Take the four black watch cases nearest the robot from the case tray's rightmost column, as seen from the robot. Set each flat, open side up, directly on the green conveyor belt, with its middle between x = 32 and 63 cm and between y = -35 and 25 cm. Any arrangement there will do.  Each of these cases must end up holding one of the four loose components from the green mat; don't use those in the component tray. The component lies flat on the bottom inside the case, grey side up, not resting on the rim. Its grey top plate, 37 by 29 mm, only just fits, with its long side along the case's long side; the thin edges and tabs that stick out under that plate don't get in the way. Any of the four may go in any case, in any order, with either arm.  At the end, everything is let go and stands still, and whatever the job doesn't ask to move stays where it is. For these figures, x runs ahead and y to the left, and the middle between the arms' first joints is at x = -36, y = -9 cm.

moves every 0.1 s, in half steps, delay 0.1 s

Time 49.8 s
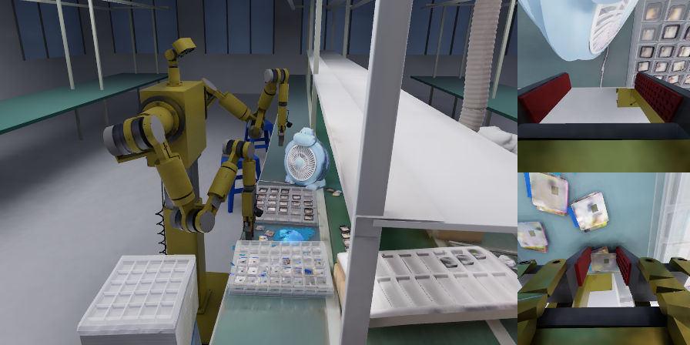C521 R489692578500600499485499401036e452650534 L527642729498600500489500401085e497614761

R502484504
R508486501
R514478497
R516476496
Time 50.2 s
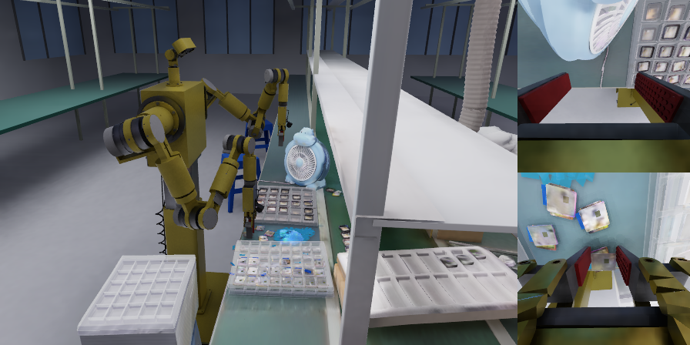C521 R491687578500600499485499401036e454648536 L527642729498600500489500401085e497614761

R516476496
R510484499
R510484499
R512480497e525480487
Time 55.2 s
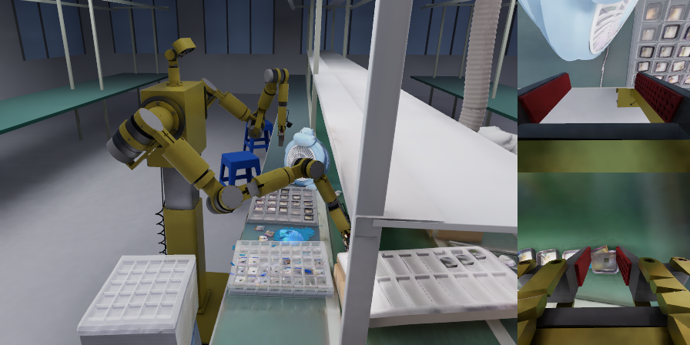C521 R586688557547588513499515401036e476623517 L527642729498600500489500401085e497614761

hold
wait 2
R496502498e498502496
R489504493e491508489
R489504491e491510489
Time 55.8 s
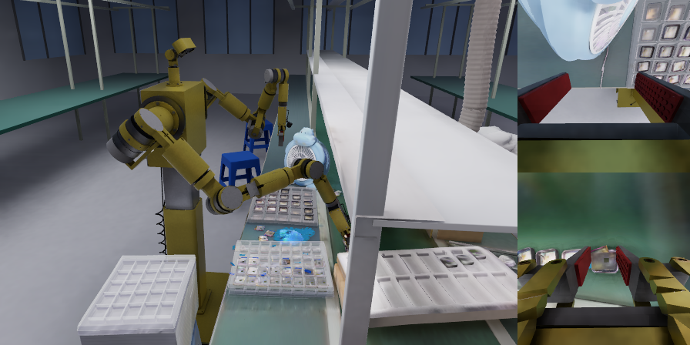C521 R586688557547587513499515401036e476623517 L527642729498600500489500401085e497614761

R495504494e495506494
hold
hold
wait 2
R500500500502500500514
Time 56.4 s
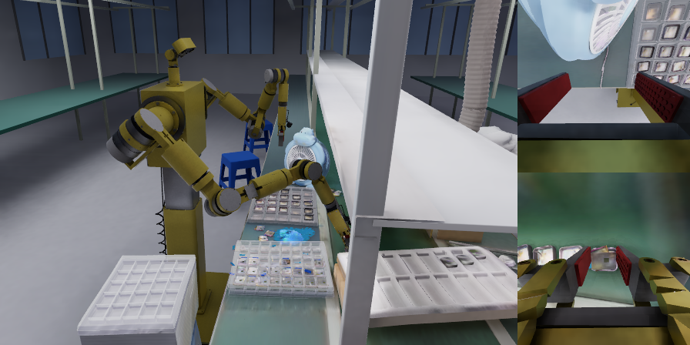C521 R585689556547587513499515401036e475624515 L527642729498600500489500401085e497614761

R500500500502500500511
R500500500500500500508
hold
hold
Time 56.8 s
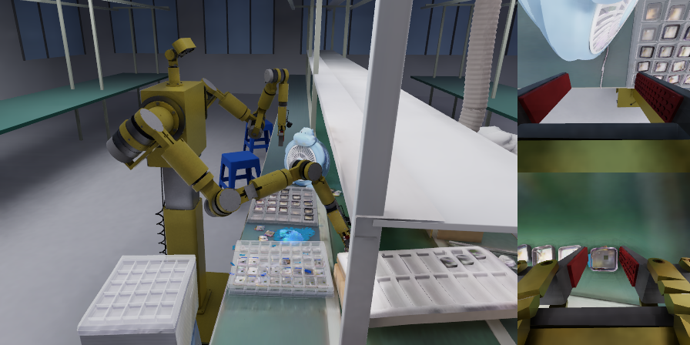C521 R585689556547587513499515401046e475624515 L527642729498600500489500401085e497614761

hold
R500490500
R500480500
R494476501500500500509
R490474501500500500509
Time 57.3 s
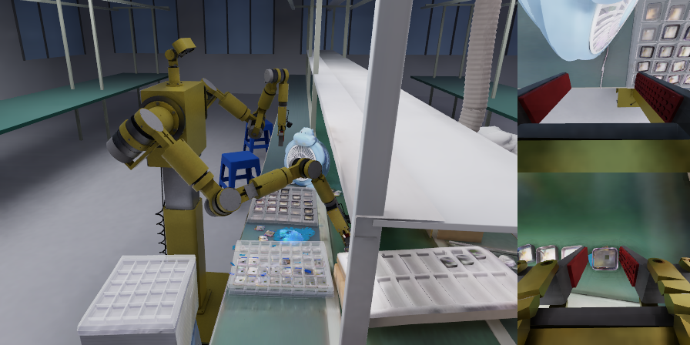C521 R584687556547588513499515401046e475624515 L527642729498600500489500401085e497614761

R488476501500500500507
R488476501
R488476501
R488476501
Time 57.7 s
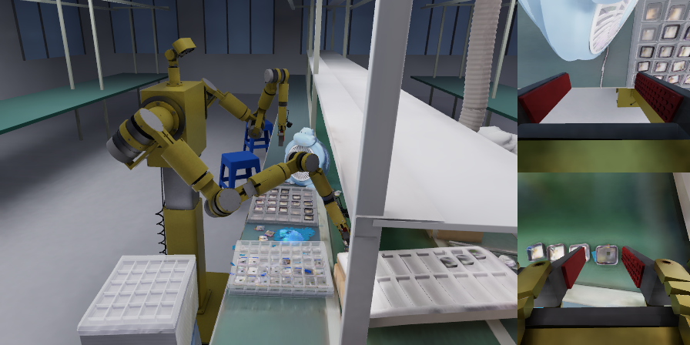C521 R582681556547588513499515401053e475623513 L527642729498600500489500401085e497614761

R488476501
R488476501
R488476501
R488476501
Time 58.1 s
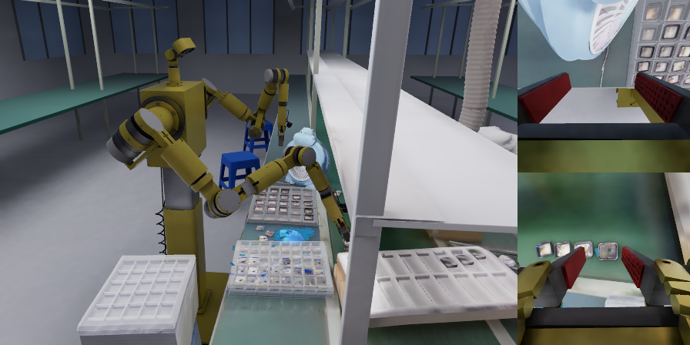C521 R579676557547588513499515401053e474623512 L527642729498600500489500401085e497614761

R494488501
hold
hold
hold
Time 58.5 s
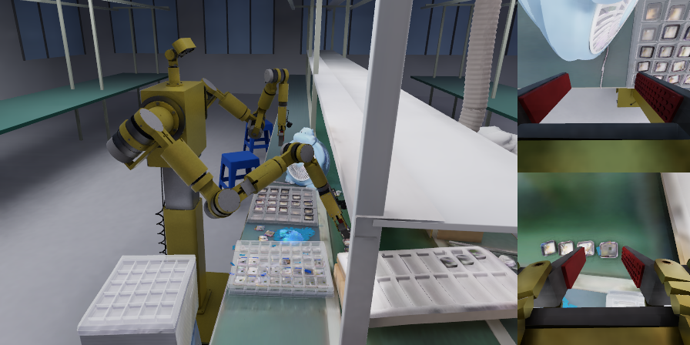C521 R578674557547587513499515401053e474623512 L527642729498600500489500401085e497614761

R491504507500500502500e500502502
R467516527503504510500e501506512
R437528552506508518500e500510524
R407536574505510526500e499514534
R384538582503512530500e500516544
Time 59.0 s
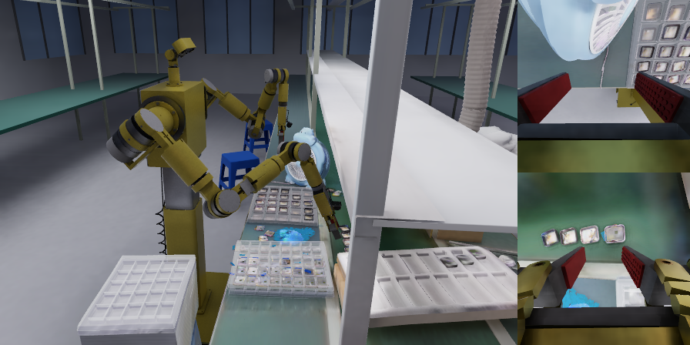C521 R568678563538592513492517402053e474625515 L527642729498600500489500401085e497614761

R370534585501514532500e497520549
R361528580499516532500e497520553
R360516570495516529500e493520551
R369508553492514525500e493516549
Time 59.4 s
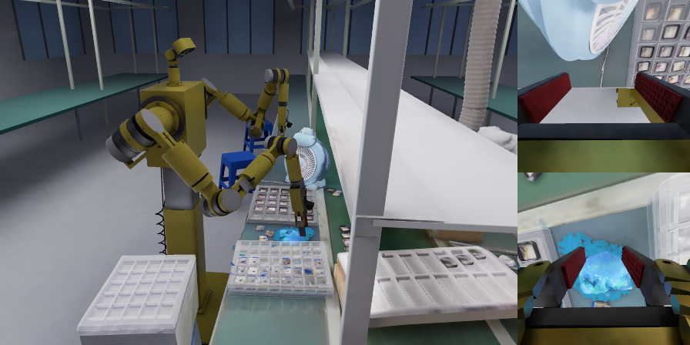C521 R538685580516598509475513404053e474628525 L527642729498600500489500401085e497614761

R386500542492512521500e492514545
R404496528490510517500e494510541
R432494519491508511500e495506531
R461496512496504504500e496504517
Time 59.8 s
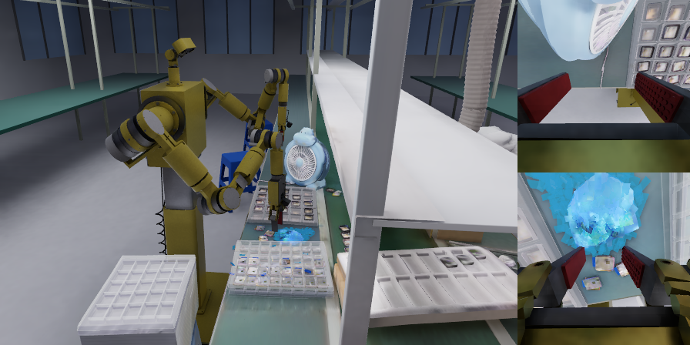C521 R515685587502600501464501407053e472631534 L527642729498600500489500401085e497614761

R486498505e499502506
hold
hold
hold
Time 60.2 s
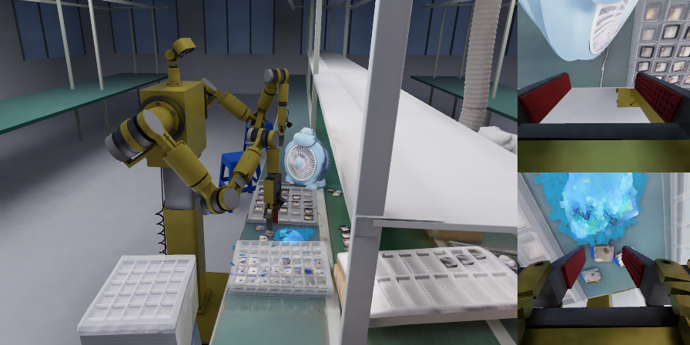C521 R512684588501600500463500407053e472632535 L527642729498600500489500401085e497614761

hold
R488502499
R478502496
R486502497
R496502498500546500484
R500500500500590502484
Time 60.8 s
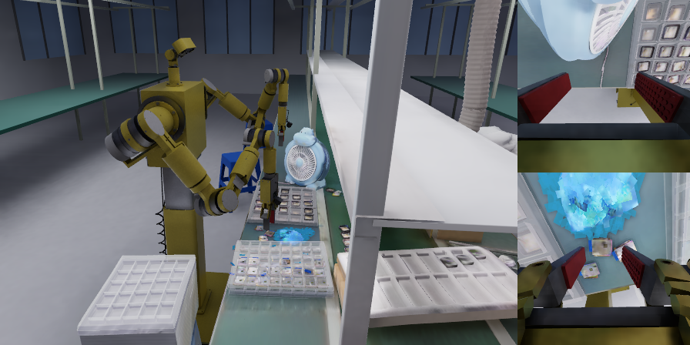C521 R509685588501600500456500410051e470634536 L527642729498600500489500401085e497614761

R498500504500598502489
R498500504500598500500
R496500504502598500500
R496500504502598500500e486508519
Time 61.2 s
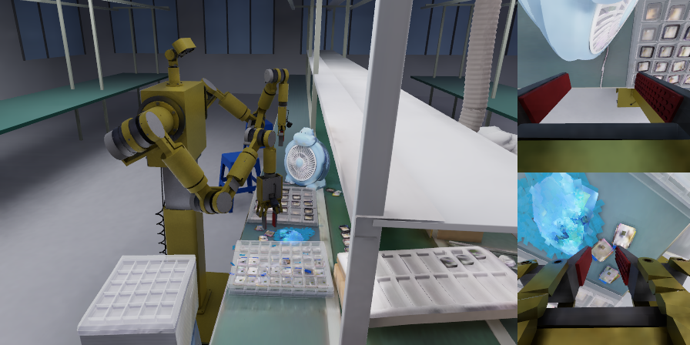C521 R509684588501600499406500466035e465638545 L527642729498600500489500401085e497614761

R496502504502598500500e493504513
R502500500500598500500
R498510502500552502500
R496518504500508502500e508500477
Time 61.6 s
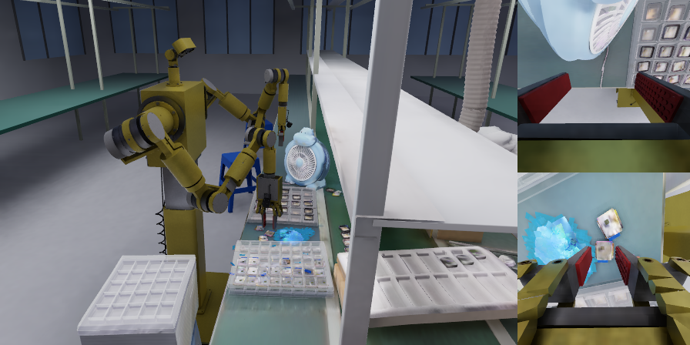C521 R509684588501600500406501534035e461640550 L527642729498600500489500401085e497614761

R500518500e514496460
R504510496
R500510498
R500512500e507498473
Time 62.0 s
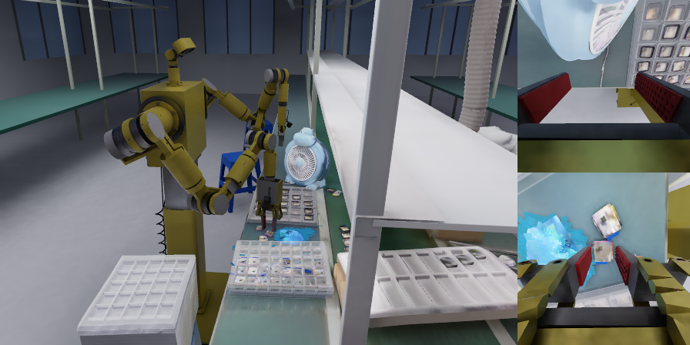C521 R508688589500600500408499538035e463640546 L527642729498600500489500401085e497614761

R500514500e513494469
R501512494
R500510498
R500508500
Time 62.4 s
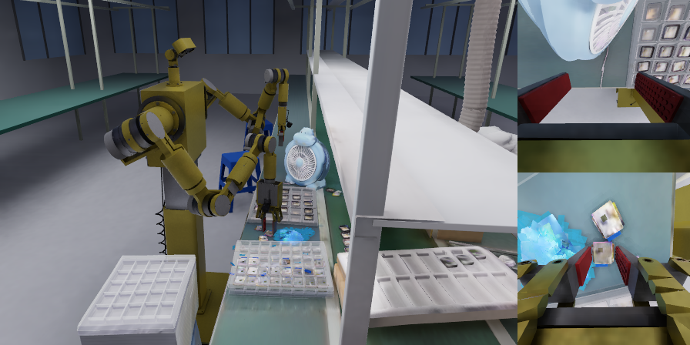C521 R509690589500600500408500538035e464640542 L527642729498600500489500401085e497614761

R500506500e506496483
R500506500e508494481
R502506496
R500506498
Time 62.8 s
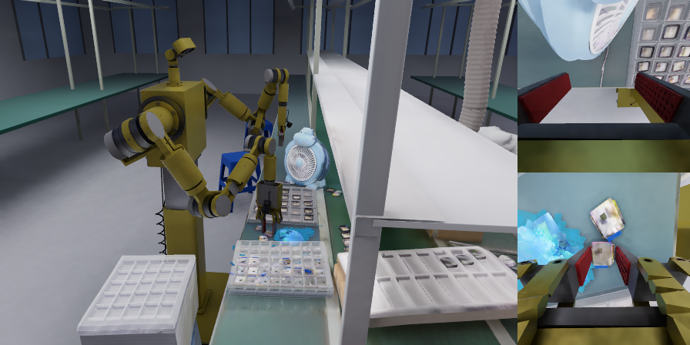C521 R509692589500600500408500538035e465639540 L527642729498600500489500401085e497614761

R500506500
R500504500
R500504500
R500504500
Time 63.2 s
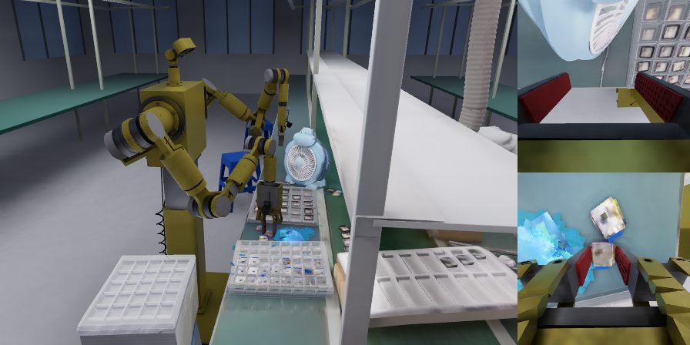C521 R509693589500600500408499538035e465639539 L527642729498600500489500401085e497614761

R500502498500500500489e505496487
R500500498500500500489e505496489
R500500498500498500491
hold
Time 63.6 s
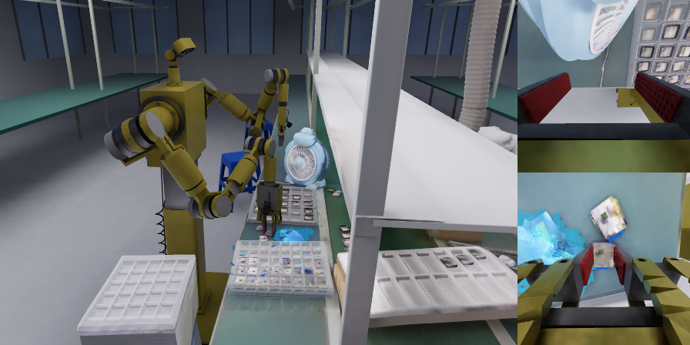C521 R509693589500600501408500538028e465639538 L527642729498600500489500401085e497614761

hold
hold
R502492502500500500506
R504482504
R502488502
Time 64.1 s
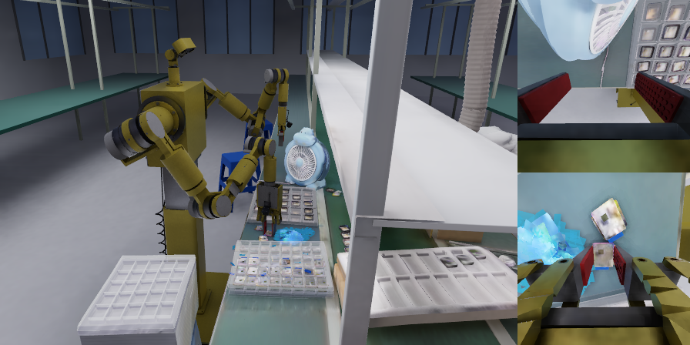C521 R509693589500600500407500538028e465639538 L527642729498600500489500401085e497614761

R502496502
hold
hold
R508502499
R516502496
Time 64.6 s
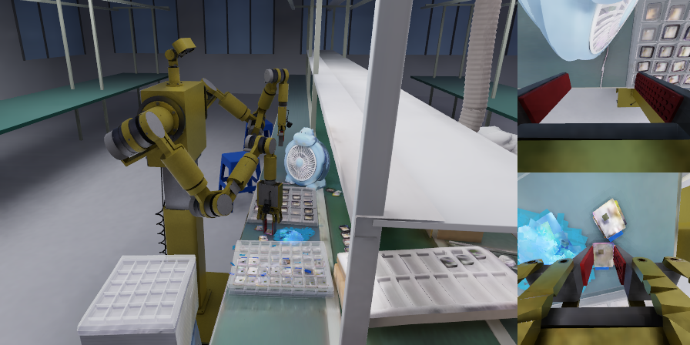C521 R509691589500600500407500538028e466638539 L527642729498600500489500401085e497614761

R514502495
R506502497
R500504500
R498506500
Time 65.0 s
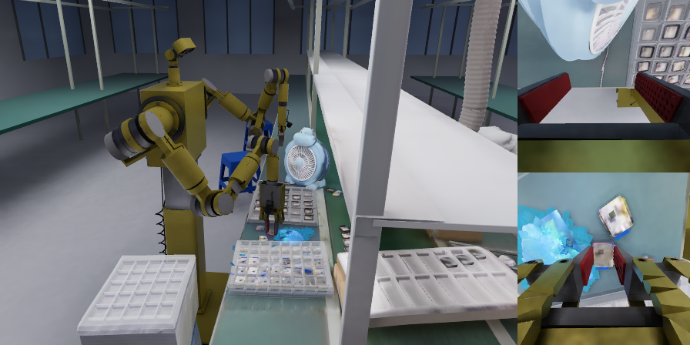C521 R511692589500600500407500538028e467637538 L527642729498600500489500401085e497614761

R498506500
R498506500e503498490
R500504500e505496489
R502502498500500500514
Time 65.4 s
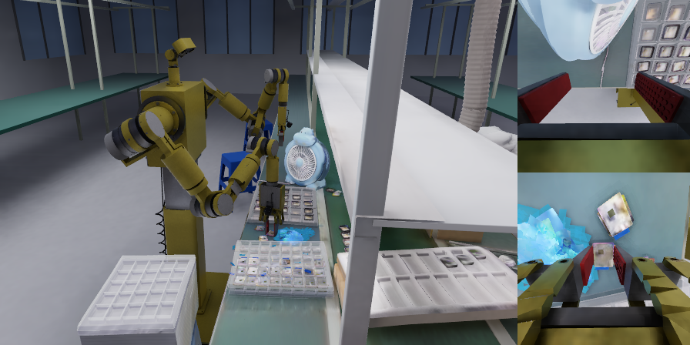C521 R511693589500600501407499538028e467638538 L527642729498600500489500401085e497614761

R500502498500500500508
R500500498500500500506
hold
hold
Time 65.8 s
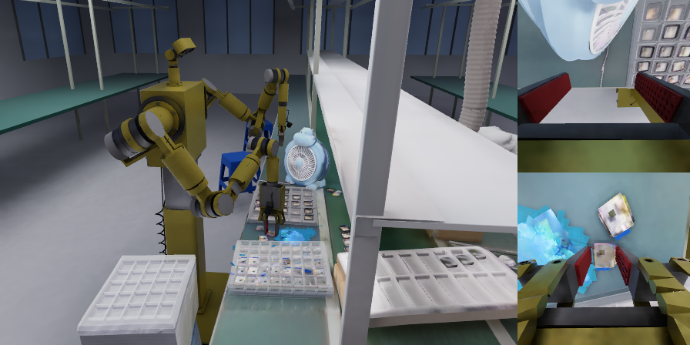C521 R511693589500600501408499538036e467637537 L527642729498600500489500401085e497614761

hold
R500488502
R500476504
R502482504
R510486501500500498512
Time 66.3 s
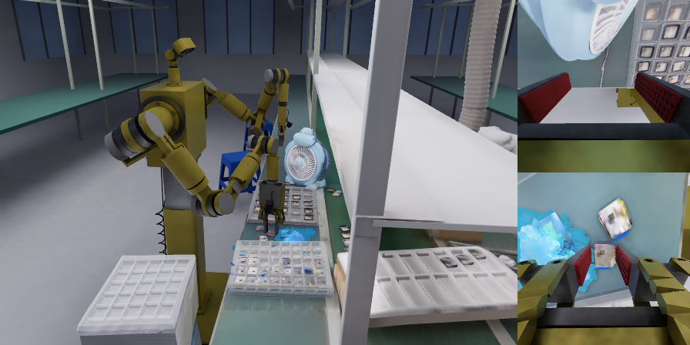C521 R511691588499600500407499538036e468637537 L527642729498600500489500401085e497614761

R518482498500500500512
R516484500500500500509
R508492499500454500500
R502498500500410500500
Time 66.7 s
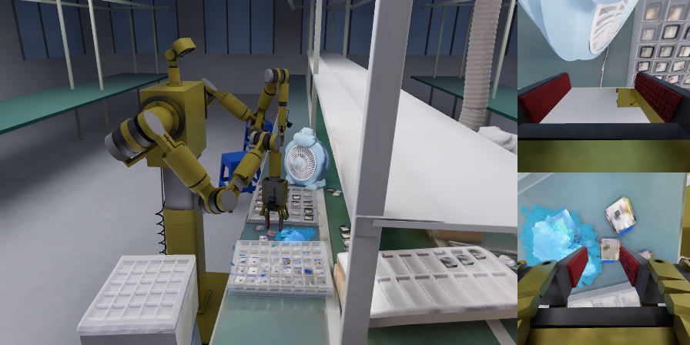C521 R514688589500600500407500538046e470634538 L527642729498600500489500401085e497614761

R502500496500404498500
R502500496500404498500
R502500496498404500500
R502498496498402500500e508490495
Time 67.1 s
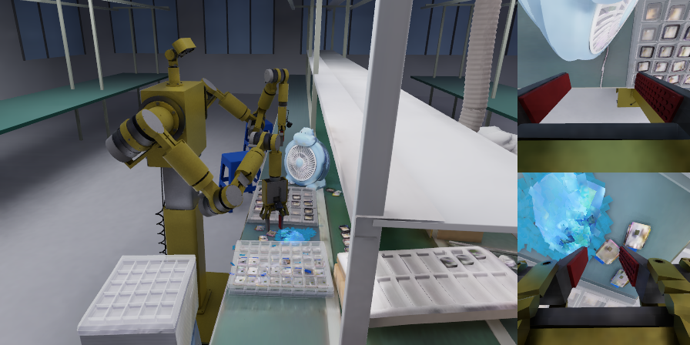C521 R514688589500600501410500456046e475628531 L527642729498600500489500401085e497614761

R504498496500404500500e500500500
R500500502502404500500
R500500500500448498500
R500500496498494500500e497506506
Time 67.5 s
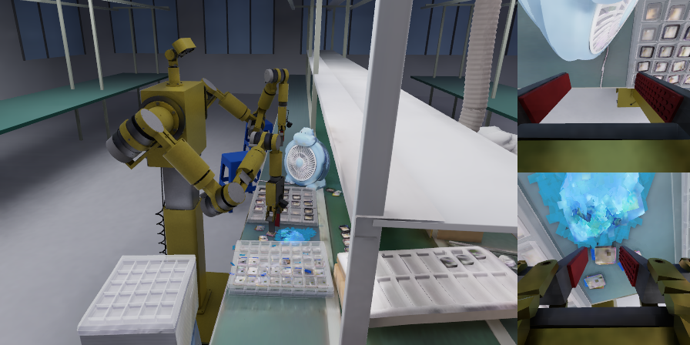C521 R514688589500600501461500408046e477625529 L527642729498600500489500401085e497614761

Re495508509
hold
hold
hold
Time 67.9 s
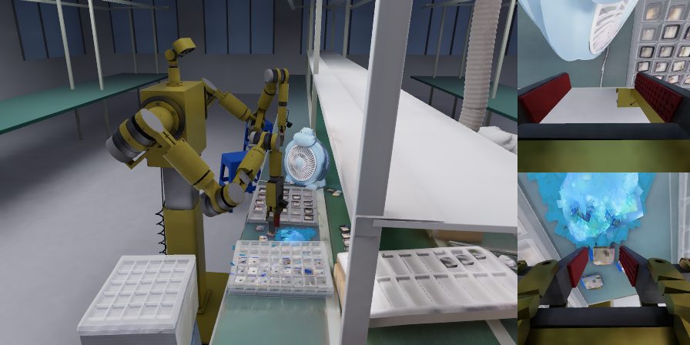C521 R514687588500600500462500407046e476626529 L527642729498600500489500401085e497614761

R500508500
R500514500
R498516498500502500500e479530516
R498518498e474536521
R494514505
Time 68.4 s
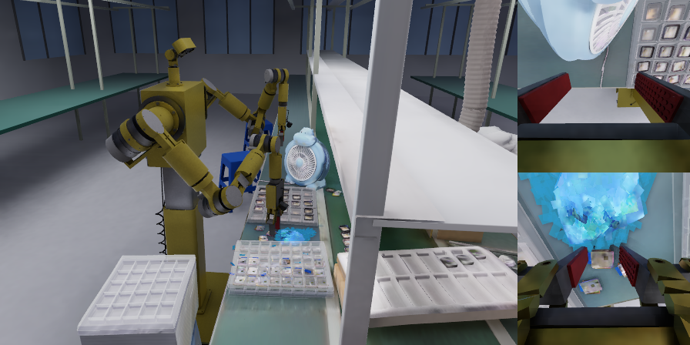C521 R514690588500600499462499408046e474629530 L527642729498600500489500401085e497614761

R498508500
R500508500
R500506500e485516516
R500506500e484520518
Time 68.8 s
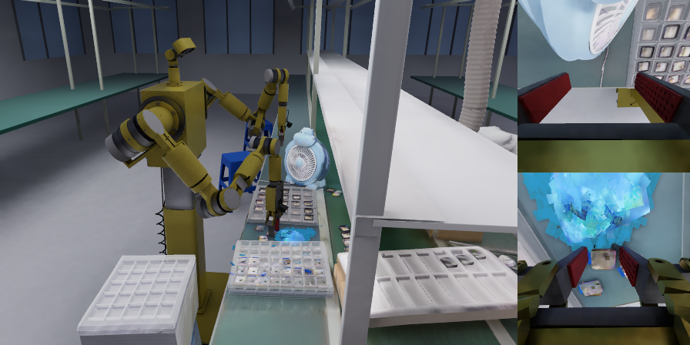C521 R514692588500600500461500408046e472631532 L527642729498600500489500401085e497614761

R496508504
R498506500
hold
R500502500500502500486
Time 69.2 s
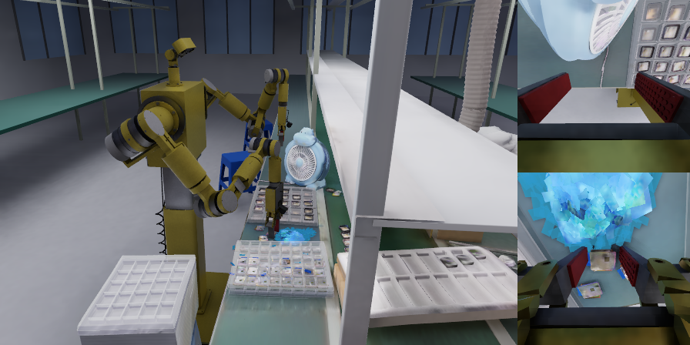C521 R513693588500600500461500408046e471633534 L527642729498600500489500401085e497614761

R500502500500502500486e495506507
R500500498500500500489
hold
R496504500
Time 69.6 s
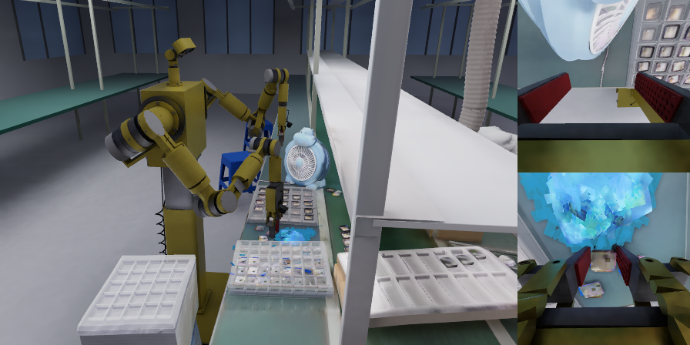C521 R514693589500600500460500408036e470634534 L527642729498600500489500401085e497614761

hold
R500488502500500500506
R500476502
R502472502
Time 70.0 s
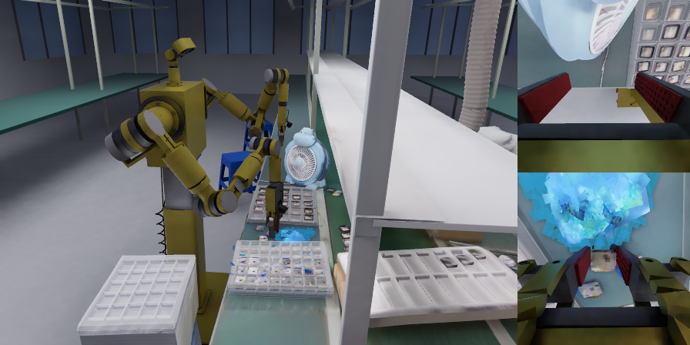C521 R513693588500600500461500408036e470634534 L527642729498600500489500401085e497614761

R500482504
R506484501
R514480497
R516476496
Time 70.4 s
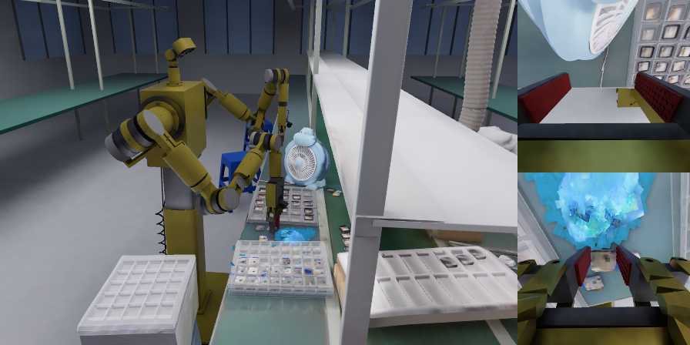C521 R514688588500600500461500408036e472632535 L527642729498600500489500401085e497614761

R514476497
R516476496
R516476496
R508486497
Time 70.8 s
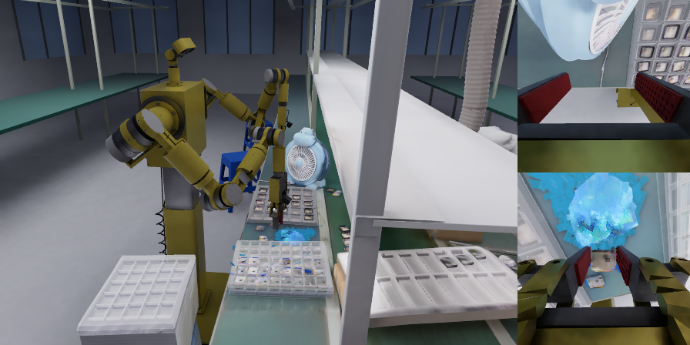C521 R518682588500600500461500408036e474628536 L527642729498600500489500401085e497614761

R502496500
hold
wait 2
R506502501e502498500
R525506506504496498500e504494496
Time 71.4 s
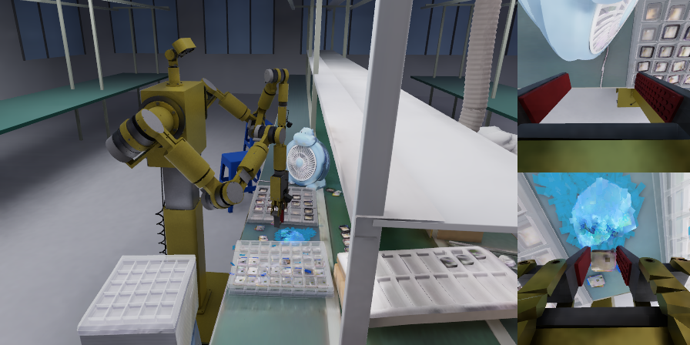C521 R518681588501600500461500408036e475627536 L527642729498600500489500401085e497614761

R549512509507490493500e507490491
R573516509509486489500e511486487
R595518505509484485500e513480485
R610518497508484481500e514476482
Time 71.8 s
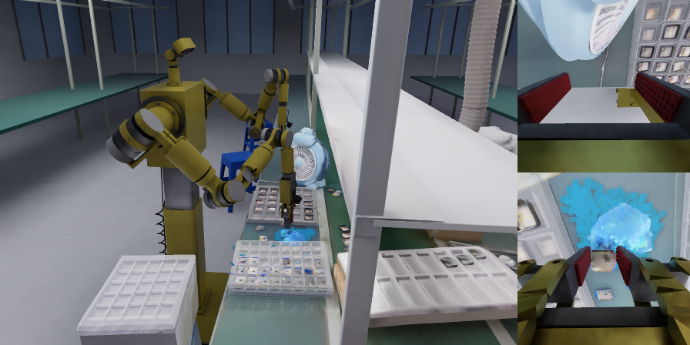C521 R531684591506600506470508405036e477624534 L527642729498600500489500401085e497614761

R623514488508482477500e516474480
R632508475506480475500e516472480
R637502462503480474500e516470480
R634496455501482472500e514472481
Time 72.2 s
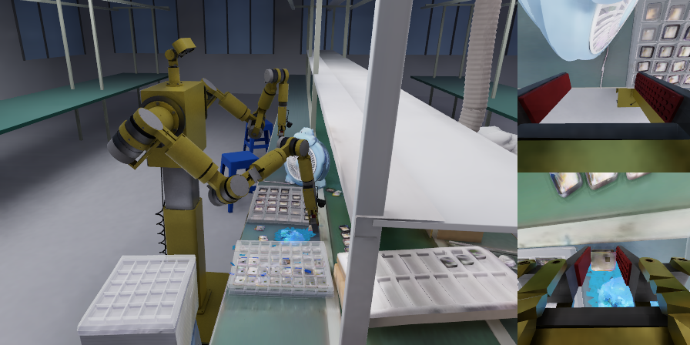C521 R555687589520597514486517402036e480620531 L527642729498600500489500401085e497614761

R621490448497484472500e512474481
R607486447495484474500e510476483
R590486451496488478500e509480485
R565488461496492482500e505486489
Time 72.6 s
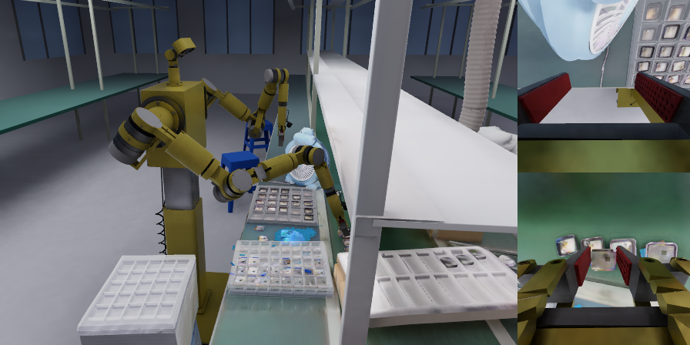C521 R585685578540590518506517402036e483613527 L527642729498600500489500401085e497614761

R536492474497496490500e503492494
R511498489e502496500
hold
hold
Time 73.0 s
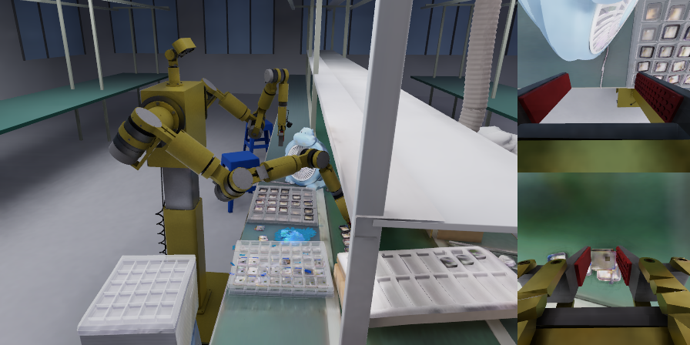C521 R591683574545588517509515402036e483612525 L527642729498600500489500401085e497614761

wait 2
R494508499e496508496
R481522496e488524485
R479524494e486526483
R489512495e493512493
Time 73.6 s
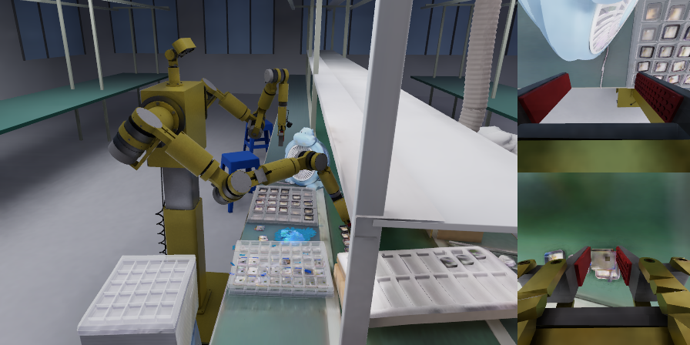C521 R590685573546587517509515402036e482614524 L527642729498600500489500401085e497614761

hold
hold
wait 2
R496506500e498504500
R492516499e494512497
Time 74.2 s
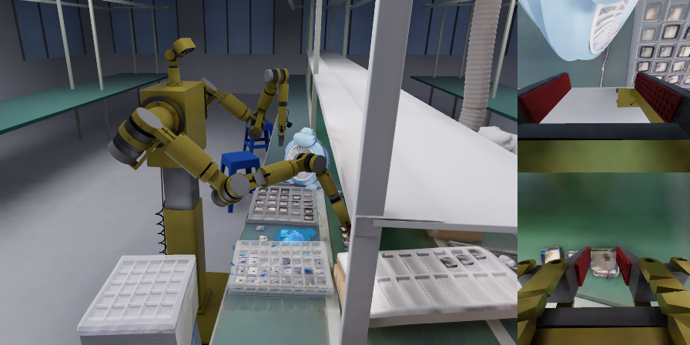C521 R589687572545587517509515402036e481616523 L527642729498600500489500401085e497614761

R490518499e494514497
R494510501e496506498
hold
hold
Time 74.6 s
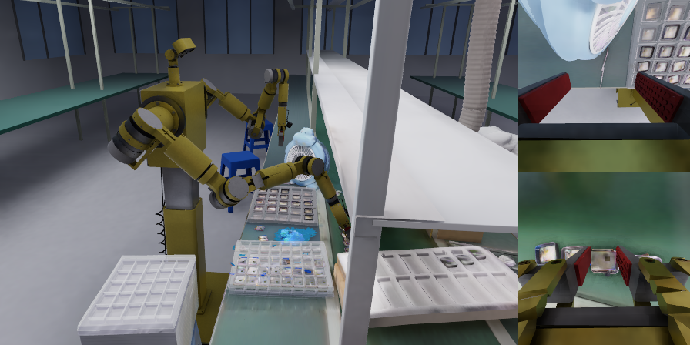C521 R587689572545587517509515401036e480618522 L527642729498600500489500401085e497614761

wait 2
R498500496e498502496
R491502491e493510489
R489506491500502500500e491512487
R493504495e495506494
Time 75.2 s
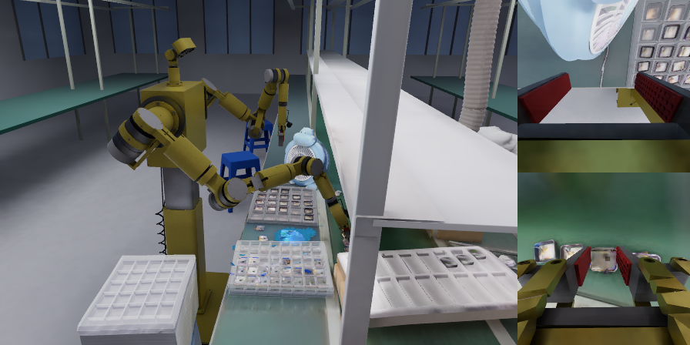C521 R586689571546587517508515401036e479619521 L527642729498600500489500401085e497614761

hold
hold
hold
hold
R500500500500500500514
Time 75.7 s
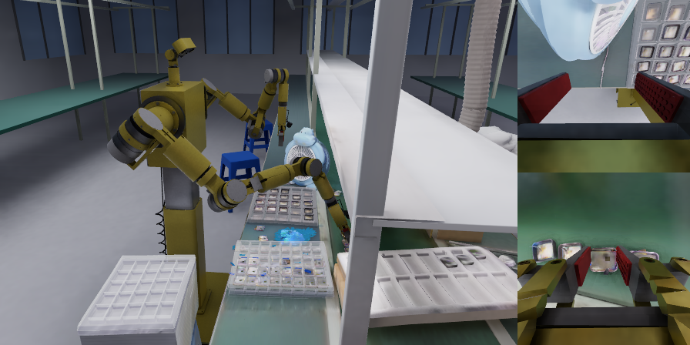C521 R586689571546587517508515401036e479619520 L527642729498600500489500401085e497614761

R500500500500500500511
R500502500500500500508
hold
hold
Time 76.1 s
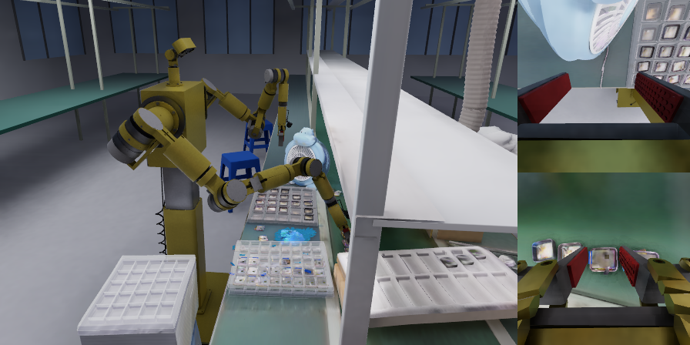C521 R586690571546587517508515401046e479619520 L527642729498600500489500401085e497614761

hold
R500490500
R500480500
R494476501500500500509
R490476501500500500509
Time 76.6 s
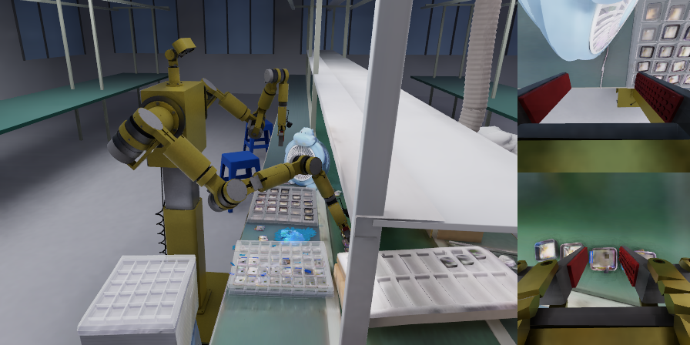C521 R585687571545588517508515401047e479619520 L527642729498600500489500401085e497614761

R488476499500500500507
R488474499
R488476499
R492484501
